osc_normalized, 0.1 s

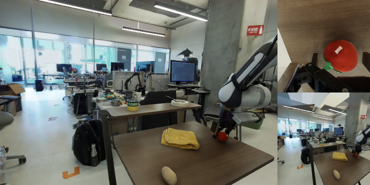R 695 -155 20, 18 -4 -98, 8 100 -3, 80. Camera 263 526 361, 90 -40 -17, -40 -92 4

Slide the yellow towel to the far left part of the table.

[0.000, 0.000, 0.000, 0.000, 0.000, 0.000, -0.78]
